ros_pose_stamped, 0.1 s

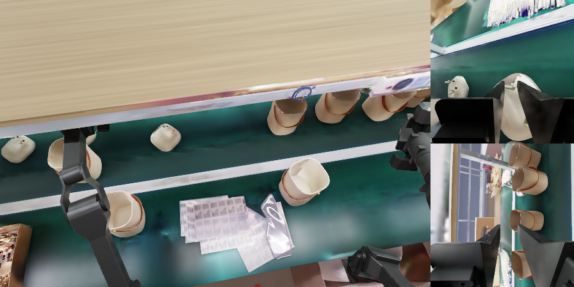R 314 -440 293, 86 -37 -34, -38 -3 -93, 25. L 611 507 81, 53 48 -70, 11 -86 -50, 15. Camera 55 101 822, 46 -8 -88, -17 -99 0
right_pose: {position: {x: 0.3137, y: -0.4396, z: 0.2929}, orientation: {x: -0.510, y: 0.641, z: -0.504, w: 0.273}}
right_gripper: {position: 0.0253}
left_pose: {position: {x: 0.6106, y: 0.5072, z: 0.0810}, orientation: {x: -0.923, y: 0.022, z: -0.279, w: 0.265}}
left_gripper: {position: 0.0149}

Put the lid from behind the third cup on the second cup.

right_pose: {position: {x: 0.3136, y: -0.4395, z: 0.2929}, orientation: {x: -0.510, y: 0.641, z: -0.504, w: 0.273}}
right_gripper: {position: 0.0251}
left_pose: {position: {x: 0.6102, y: 0.4751, z: 0.0910}, orientation: {x: -0.917, y: 0.049, z: -0.306, w: 0.253}}
left_gripper: {position: 0.0000}
